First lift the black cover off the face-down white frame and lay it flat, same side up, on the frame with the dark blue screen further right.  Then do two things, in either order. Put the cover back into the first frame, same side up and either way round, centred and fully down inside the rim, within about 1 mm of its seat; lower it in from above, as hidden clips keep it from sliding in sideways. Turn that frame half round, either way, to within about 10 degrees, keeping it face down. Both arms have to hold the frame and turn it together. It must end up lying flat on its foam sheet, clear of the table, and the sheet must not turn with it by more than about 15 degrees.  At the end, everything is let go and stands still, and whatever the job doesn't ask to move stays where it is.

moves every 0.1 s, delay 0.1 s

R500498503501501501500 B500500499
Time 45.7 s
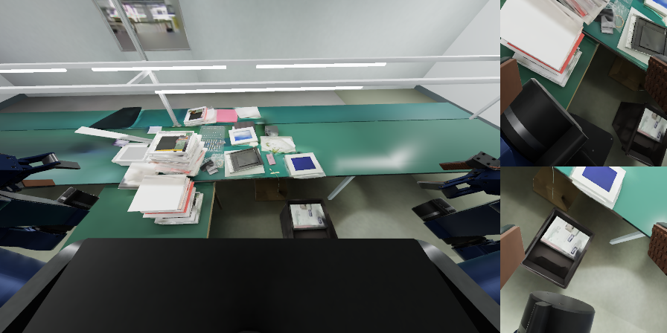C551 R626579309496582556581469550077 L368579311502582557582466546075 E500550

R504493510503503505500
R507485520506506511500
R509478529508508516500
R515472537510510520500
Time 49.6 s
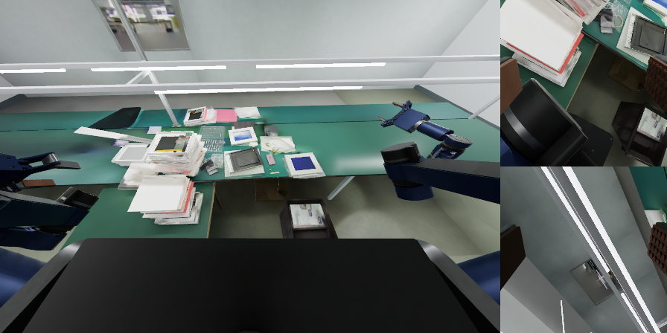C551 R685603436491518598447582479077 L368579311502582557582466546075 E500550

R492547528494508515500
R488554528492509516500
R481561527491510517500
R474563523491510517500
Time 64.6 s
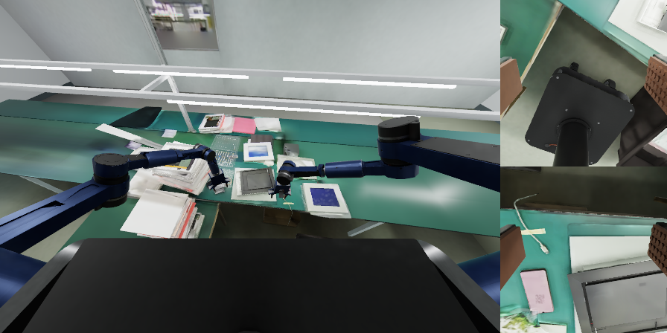C552 R547715356499600500400499503077 L451713370500600500588500547075 E500550

B520497506
B520498507
B519498507
B519498507
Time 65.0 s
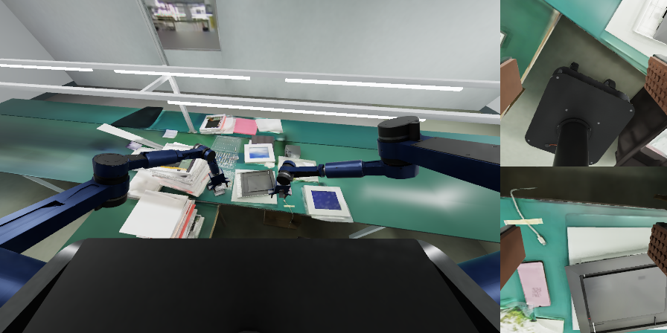C551 R544712356499600500400499504077 L449710372500600500589500546075 E500550

B519498507
B519498506
B520498506
B520498507
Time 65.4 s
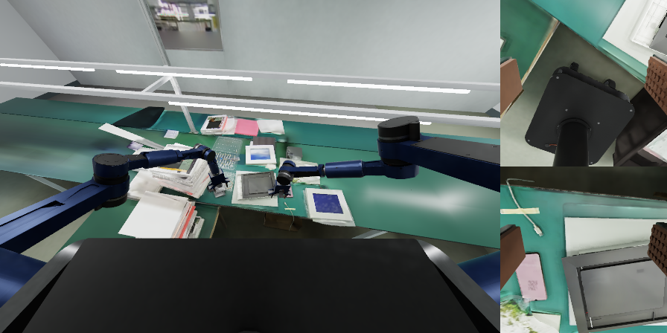C551 R543713356499600500400499504077 L448711371500600500589500546075 E500550

B520499507
B519499507
B519499507
B519498507
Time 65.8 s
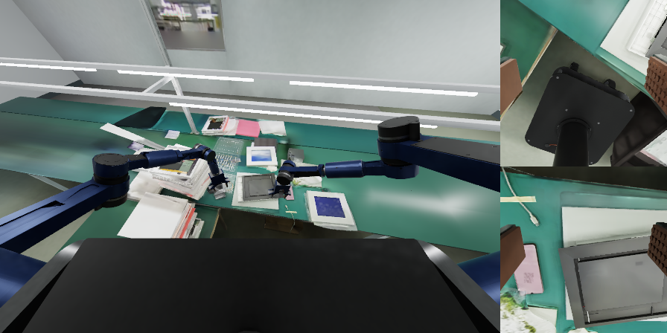C551 R542715356499600500400499504077 L447713371500600500589500546075 E500550

B519498507
B520498507
B520498506
B520499506
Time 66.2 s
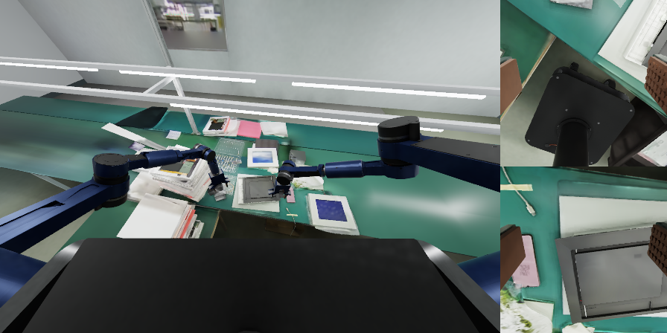C551 R541712355499600500400499504077 L446710370500600500589500546075 E500550

B520499507
B519499507
B519498507
B519498507
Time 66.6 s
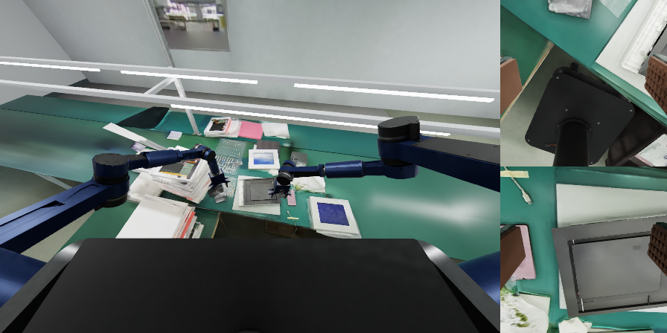C551 R550719358499600500400499503077 L454717372500600500588500547075 E500550

B519498507
B520498506
B520498506
B520498507
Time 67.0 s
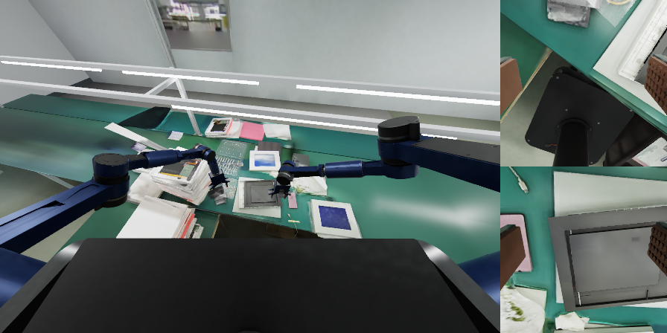C551 R542714355499600500400499504077 L447712370500600500589500547075 E500550

B520498507
B519499507
B519499507
B519499506
